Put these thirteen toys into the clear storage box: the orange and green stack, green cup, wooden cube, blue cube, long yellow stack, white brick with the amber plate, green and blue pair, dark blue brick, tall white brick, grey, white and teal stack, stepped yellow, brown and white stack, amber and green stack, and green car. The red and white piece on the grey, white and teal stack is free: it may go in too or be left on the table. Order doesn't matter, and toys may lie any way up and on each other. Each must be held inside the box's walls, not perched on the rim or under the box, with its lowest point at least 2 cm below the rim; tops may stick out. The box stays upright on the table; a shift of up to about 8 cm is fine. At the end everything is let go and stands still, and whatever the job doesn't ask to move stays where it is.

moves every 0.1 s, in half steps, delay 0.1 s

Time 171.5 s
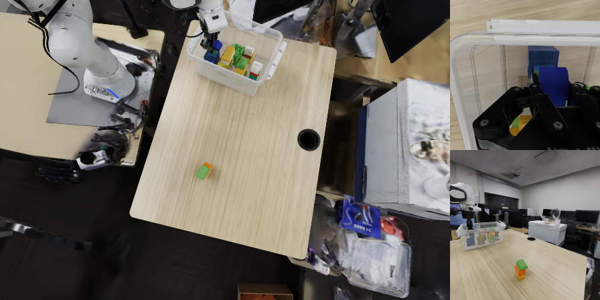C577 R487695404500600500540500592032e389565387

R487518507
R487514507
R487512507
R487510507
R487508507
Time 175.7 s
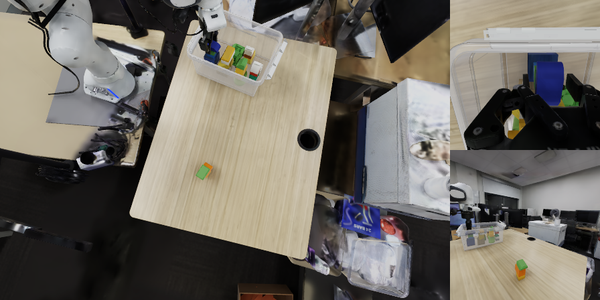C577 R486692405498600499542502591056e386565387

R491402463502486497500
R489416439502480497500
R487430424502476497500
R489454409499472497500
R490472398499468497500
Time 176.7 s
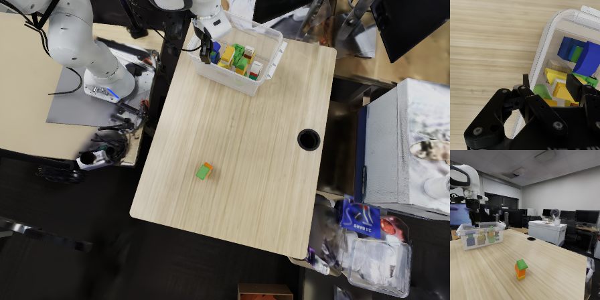C577 R485676377499600502511498599056e374565381

R489498393495464497500
R490498396495464497500
R492504395497466498500
R495508394497466498500
R500514394497466498500
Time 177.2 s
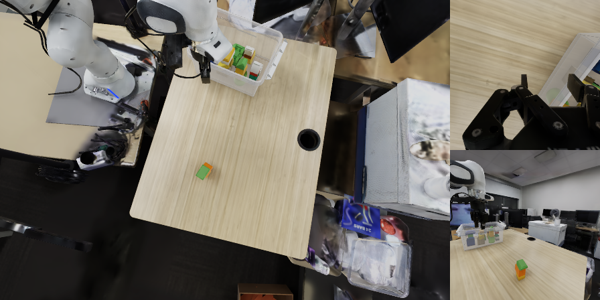C577 R482676359499600502490498599060e374565379

R502520394495464497500
R506524391495464497500
R506524391493464496500
R507524389493466496500
R508524388493466496500
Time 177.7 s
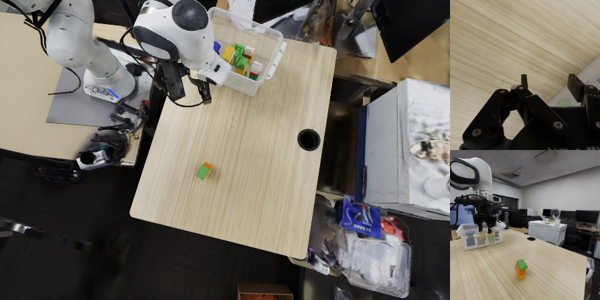C577 R481679342499600503469497595060e378565377

R508524388494466499500
R508524388494464499500
R510524389495464497500
R510524391495466497500
R511526394497468496500
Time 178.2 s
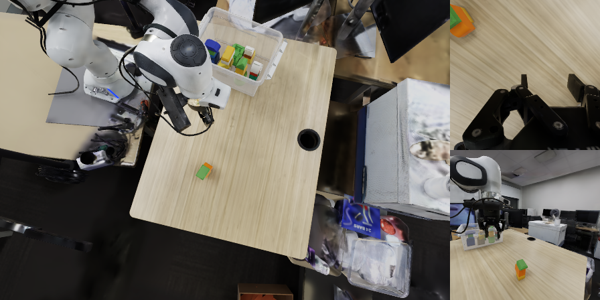C577 R480683324498600501450498586060e386566374

R511526394497468496500
R513526395497468496500
R512526392497468496500
R510526391497466496500
R511526394496468495500
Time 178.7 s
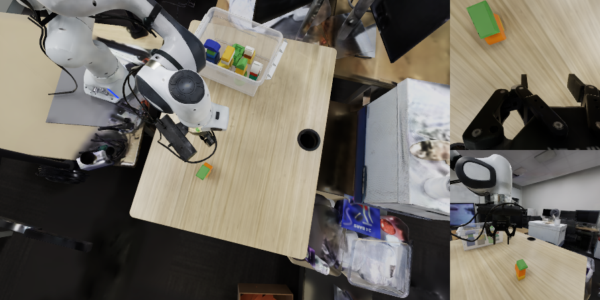C577 R479686307499600502433498574060e397567372

R510526396495470497500
R511526403495472497500
R509522414497476498500
R508520424497480498500
R508516440497484496500
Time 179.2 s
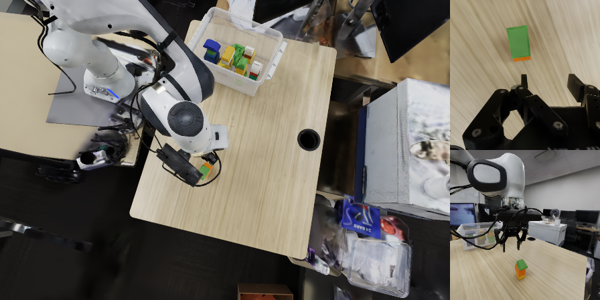C577 R479689292499600501422499562060e407570370

R508514449497488496500
R507512458499490497500
R505510462499492497500
R505510466499492497500
R504510472499494497500
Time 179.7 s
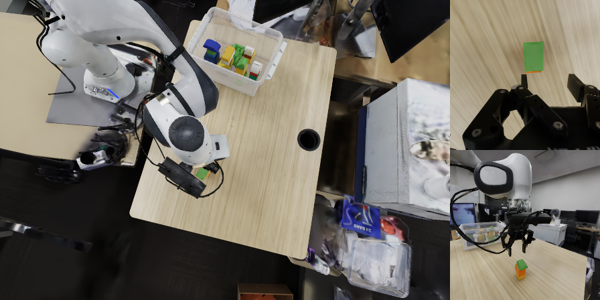C577 R479691285499600500417499556060e412572368

R503510474499494497500
R503510474502494497500
R504508477502494497500
R504508481
R505506487
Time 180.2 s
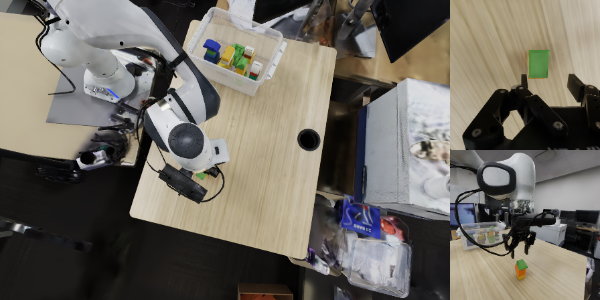C577 R479691282499600500415499553060e414574367

R505506491
R506506494
R502504492
R501504494
R500502496
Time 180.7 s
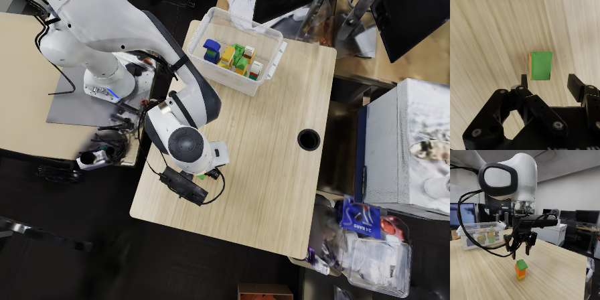C577 R480692281500600500415499553060e415574366

hold
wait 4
R501518498
R501534498
R501548498
R498558499
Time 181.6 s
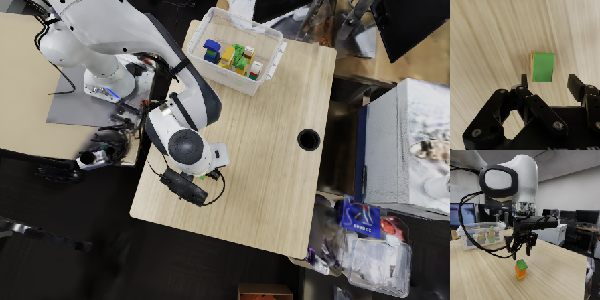C577 R480695281500600501415500553060e417575366

R496558500
R495556502
R495542502
R495530502
R494518503
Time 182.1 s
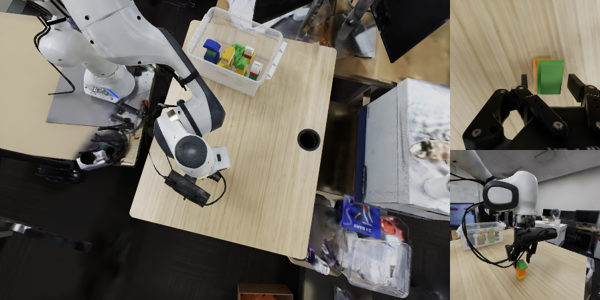C577 R481704281499600500415499553060e421578364

R495508504
R495504504
R495502504
R495502504498500499460
R495502504498500499460
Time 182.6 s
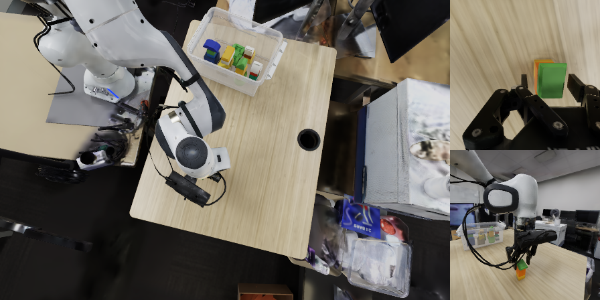C577 R481705280499600500415499553056e422579364

R494502506498500499460
R494500506498500499460
R494498506501500498462
R496496507501500498468
R496496507500500500468
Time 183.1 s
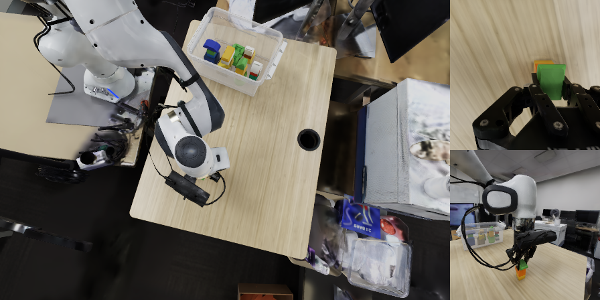C577 R480705280500600499415500553032e422579364

R497496505500500500468
R498496503
R499496502
hold
hold
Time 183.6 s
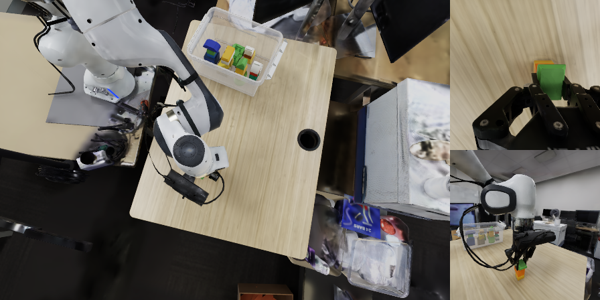C577 R480705281500600500415500553032e421578364

R502484501
R501472503
R503450520
R503430536
R505414576
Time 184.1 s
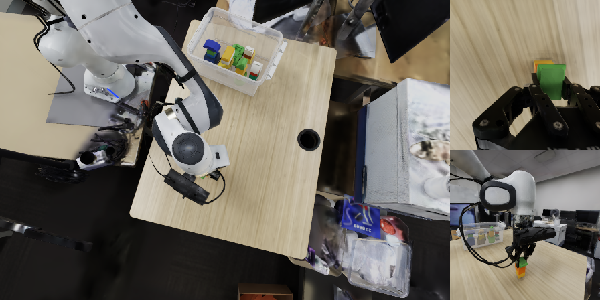C577 R481700282501600499415502552032e417576366

R507402607503500502490
R505398631
R501396641
R499398641502502501490
R500398640502500501490
